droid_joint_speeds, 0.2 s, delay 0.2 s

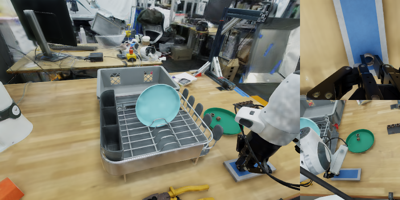R joints 27 18 -1 -162 -1 182 -54, 319 157 32, 3 1 -100, -98 18 -3, 18. Camera 125 539 480, 79 -20 -58, -21 -98 5

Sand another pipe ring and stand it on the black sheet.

[-0.27, -0.02, -0.01, -0.07, -0.10, 0.06, -0.17, 1.00]
